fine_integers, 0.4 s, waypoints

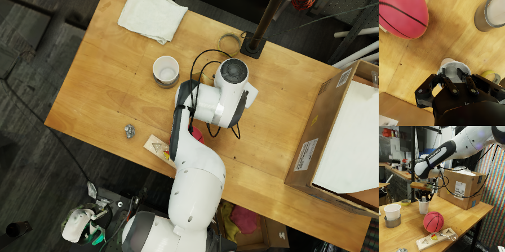R 658 -12 79, 0 1 -100, 82 57 0, 39. Camera 368 -11 1361, 12 5 -99, 39 -92 0
65771,-1248,7858,-14546,-27816,-101,3880

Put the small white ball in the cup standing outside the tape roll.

65773,-1244,7858,-14584,-27791,-105,4428
